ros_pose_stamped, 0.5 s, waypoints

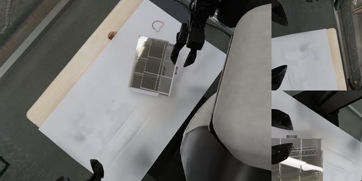R 201 -189 154, -19 46 -87, 92 39 0, 32. L 266 341 199, 53 -15 -83, -27 -96 0, 92. Camera 198 108 981, 9 -13 -99, -80 -60 0
right_pose: {position: {x: 0.2009, y: -0.1886, z: 0.1544}, orientation: {x: -0.534, y: -0.805, z: -0.142, w: 0.214}}
right_gripper: {position: 0.0324}
left_pose: {position: {x: 0.2664, y: 0.3409, z: 0.1992}, orientation: {x: 0.949, y: -0.128, z: 0.286, w: 0.039}}
left_gripper: {position: 0.0924}

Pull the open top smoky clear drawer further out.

right_pose: {position: {x: 0.1971, y: -0.1849, z: 0.0979}, orientation: {x: -0.541, y: -0.801, z: -0.144, w: 0.213}}
right_gripper: {position: 0.0321}
